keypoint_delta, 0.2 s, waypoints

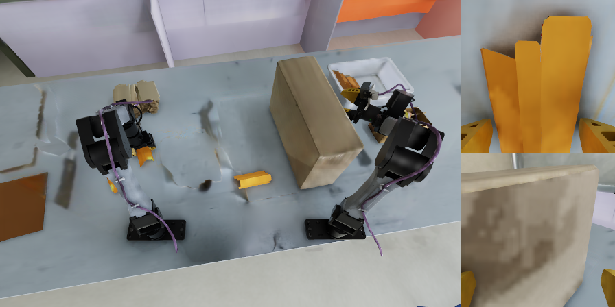R 388 673 602, -83 5 56, 56 3 83, 92. L -379 866 516, 0 100 0, 93 0 38, 61. Camera 879, -1 87 50, 100 1 0

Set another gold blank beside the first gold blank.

R497498501498500491500501501 L502482499493501494501498498
